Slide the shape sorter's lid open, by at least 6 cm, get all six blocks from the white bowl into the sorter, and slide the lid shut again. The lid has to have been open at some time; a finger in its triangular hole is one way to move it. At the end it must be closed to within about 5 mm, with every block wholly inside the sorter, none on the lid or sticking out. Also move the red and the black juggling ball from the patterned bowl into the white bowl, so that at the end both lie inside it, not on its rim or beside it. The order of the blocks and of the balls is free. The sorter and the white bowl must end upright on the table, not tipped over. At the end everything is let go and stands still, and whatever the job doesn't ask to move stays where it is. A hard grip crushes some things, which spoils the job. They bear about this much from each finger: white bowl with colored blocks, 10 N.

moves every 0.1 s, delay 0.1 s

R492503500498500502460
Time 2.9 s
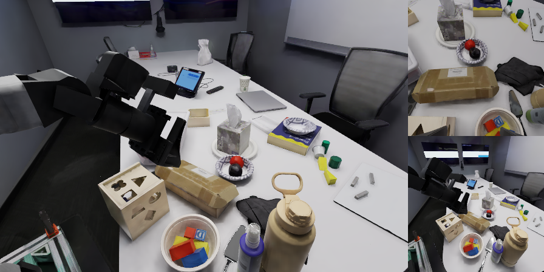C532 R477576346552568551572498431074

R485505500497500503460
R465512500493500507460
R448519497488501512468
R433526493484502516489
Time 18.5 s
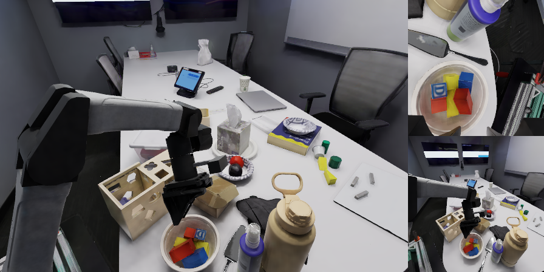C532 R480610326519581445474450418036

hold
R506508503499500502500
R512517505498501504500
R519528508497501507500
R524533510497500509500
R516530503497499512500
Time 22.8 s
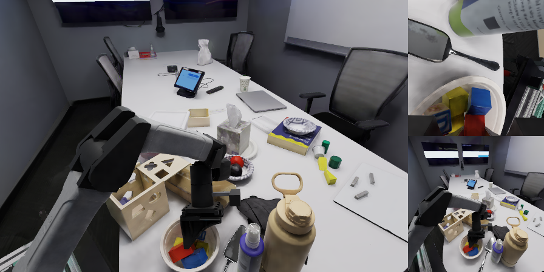C532 R483626322503578437483438423026

R493425509514489488500
R481424514516477494500
R468434522515464503500
R461443528515457509500
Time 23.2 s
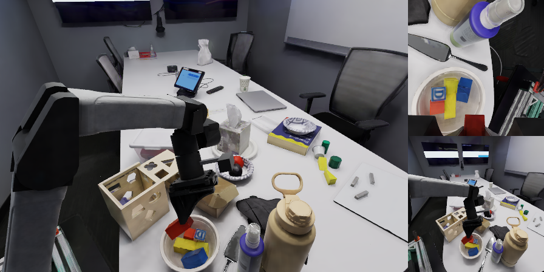C532 R482603325522585452485455412026

R452458535516454511500
R446467540518453510500
R439482546519455507500
R436494551521458505500
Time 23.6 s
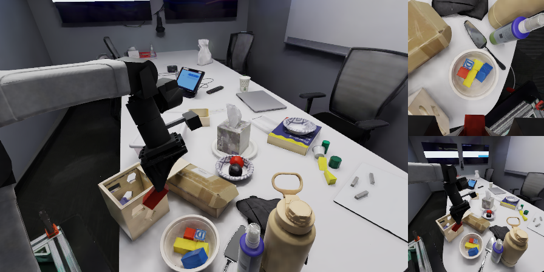C532 R468588336533592481528471408026

R441504552520464504500
R448506552520469503500
R462504546517476502500
R470502539515481501500
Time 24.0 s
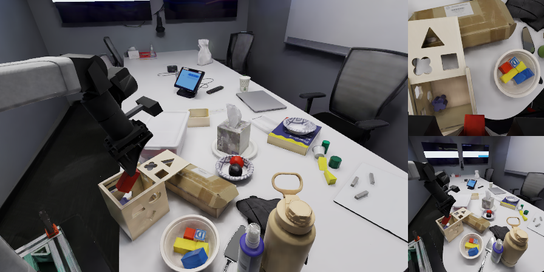C532 R446588350531594514564490424026

R482500528511488501500
R489500519508492500500
R495500513505495501500
R497500509503496501500
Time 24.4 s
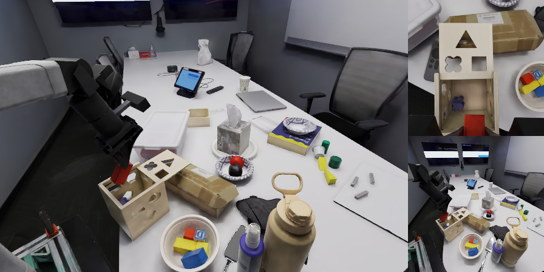C532 R442588355530592524570496429026

R497501507502497501500
R497501505
R497501505
R497501504
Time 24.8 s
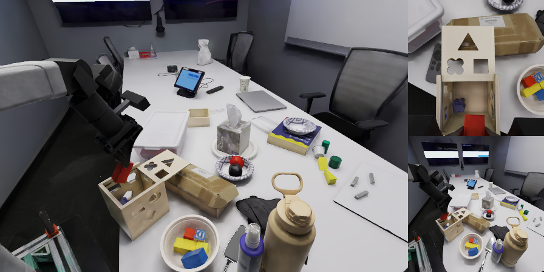C532 R443588356530592526571496430026

R498501504
R498501503
R499501502
hold
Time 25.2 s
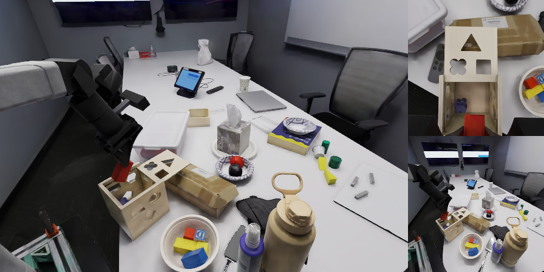C532 R442588357529592527572497431026

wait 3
R501512499496501499500
R502523498492501498500
R503543496486503496500
R506559494480504495500
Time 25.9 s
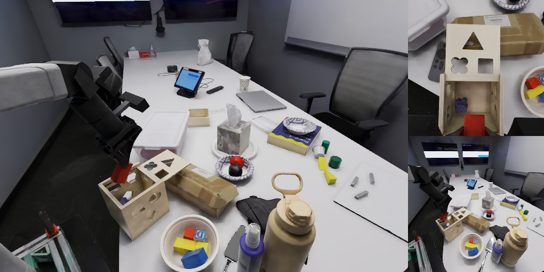C532 R441591357529592525573496432025

R508567494483505494500
R509567496488505494500
R509560499496504495500
R508553505501504495500
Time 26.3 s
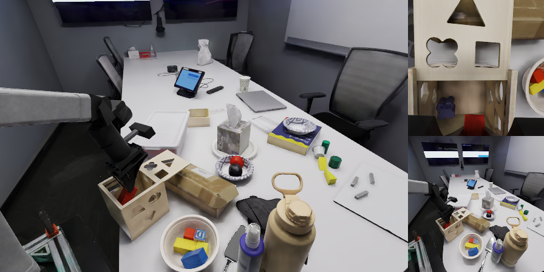C532 R441614353531595506572480434026

R507541507502503496500
R506530508503503497500
R506516508503503497500
R505508506502503497500
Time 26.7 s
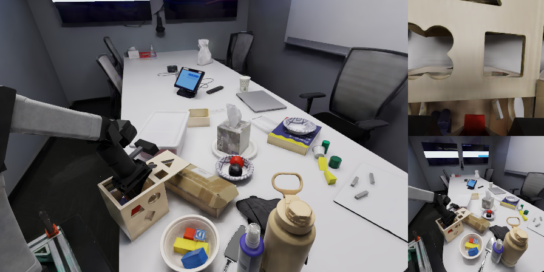C532 R442625354533594507572480433025

R505504503501503498500
R504504500500503498500
R503504498499503498500
R503504497498502498500
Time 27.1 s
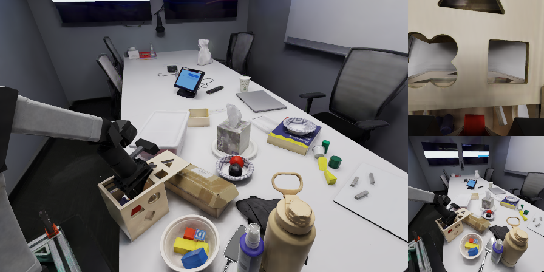C532 R443625356533594509571481432025

R503504497498502499500
R502503497
R501501498
hold
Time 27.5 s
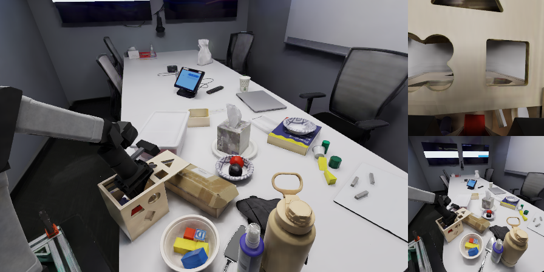C532 R443626355534594507570480432025

hold
R500500499500500500514
R500500499500500500513
R500500499500500500510
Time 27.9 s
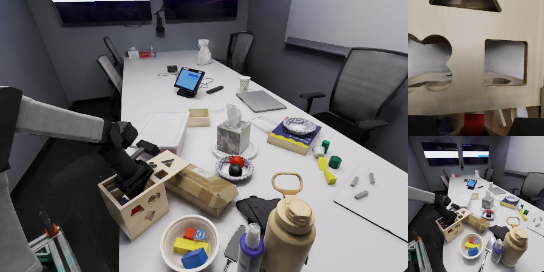C532 R443626355535594507570479432034

hold
hold
hold
hold
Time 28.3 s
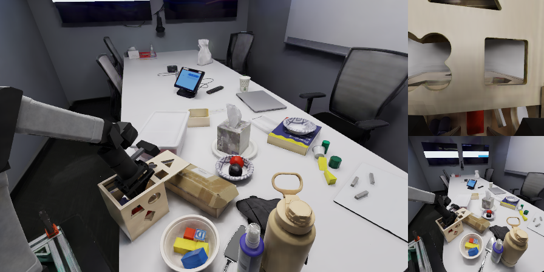C532 R443626355535594506570479432036

R500489500
R500480500
R500458501
R500437504
R506422502503498500500
R511419494501496501500
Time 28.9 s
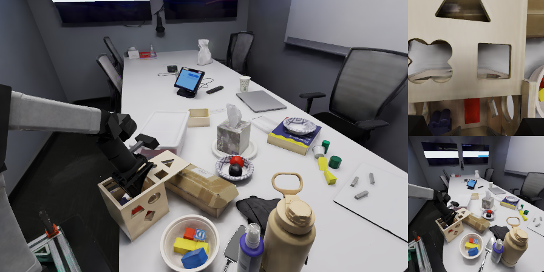C532 R444613356535593507570479431036

R517444480493480506500
R521468470486465510500
R524490464482452514500
R526497466482445516500
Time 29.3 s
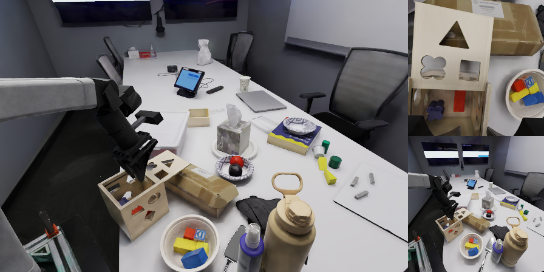C532 R452600350528596507583479448036

R530499472485441517500
R533501476486439518500
R533504477486438519500
R533504478486438519500
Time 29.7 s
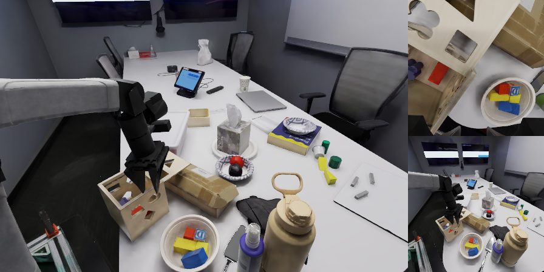C532 R464601339511599500599489498036

R539507473487439519500
R546509468488439519500
R551511464488442518500
R554512465489443517500
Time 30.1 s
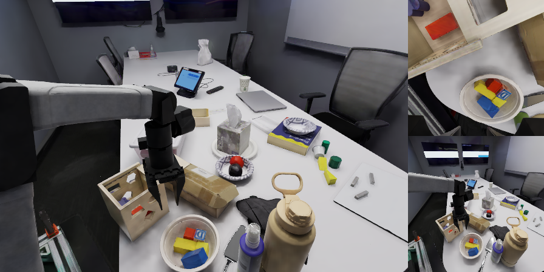C532 R477604330497599489590508542036

R547511473491449514500
R540508479492455512500
R528504488495466508500
R520501494497475506500
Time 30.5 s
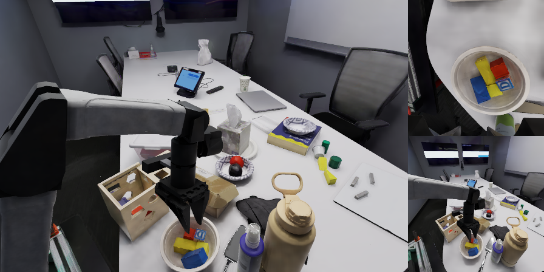C532 R492609319490596476560526576036

R512499500499484504500
R508498502499490502500
R506498502500494501500
R505498502500496501500
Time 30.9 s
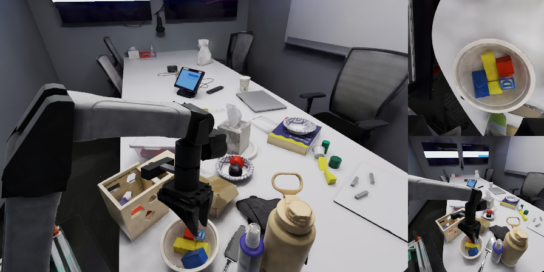C532 R494609319491596473550528582036

R504498502
R504498502
R503499501
hold
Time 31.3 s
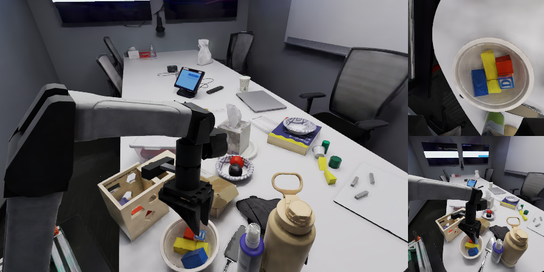C532 R495608320491596473548528583036

hold
hold
hold
hold
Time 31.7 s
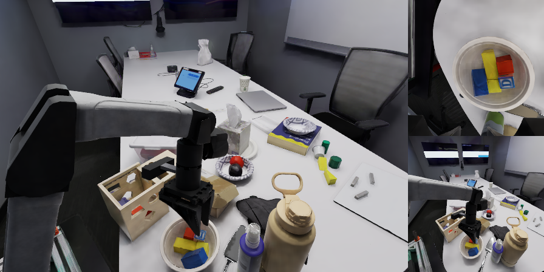C532 R495608319490596473547528584036

R499509503498500502507
R497519506496500505507
R494532509494499508500
R492539511492499510500
R491536504494499509500
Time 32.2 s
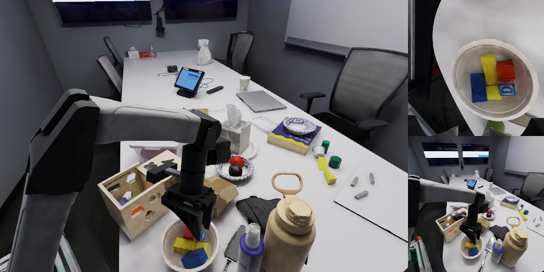C532 R494617320483593467543538582043

R494531497496500506500
R496523490
R498521486
R499520487
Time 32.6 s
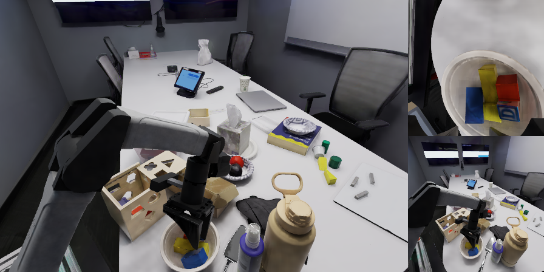C532 R492625318477590463541544580043

R502518490
R502512496
R502507499
R501505500
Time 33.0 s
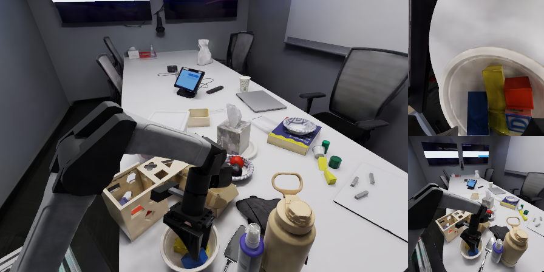C532 R493629316477590463541543580043

R500503500
R499503499
R498503499
R498502499
